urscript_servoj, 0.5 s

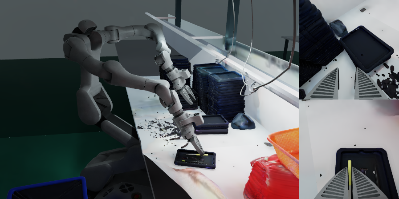R joints -15 -26 -76 -40 80 -47 -7, 770 -239 29, 51 7 -85, 14 -99 0, 7. L joints -14 49 114 -113 -130 21 63, 621 172 155, 58 10 -81, -12 -97 -20, 41. Camera 1001 -1668 841, -32 88 -34, 94 34 0
servoj([-0.2704, -0.4574, -1.3202, -0.7021, 1.4013, -0.8204, -0.1248]) # right
rq_move(241) # right
servoj([-0.2420, 0.8606, 1.9814, -1.9688, -2.2675, 0.3682, 1.1026]) # left
rq_move(167) # left

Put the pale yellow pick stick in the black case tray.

servoj([-0.2704, -0.4567, -1.3214, -0.7021, 1.4013, -0.8199, -0.1245]) # right
rq_move(252) # right
servoj([-0.3964, 0.5181, 2.2743, -1.8711, -2.5876, -0.2426, 1.1071]) # left
rq_move(166) # left
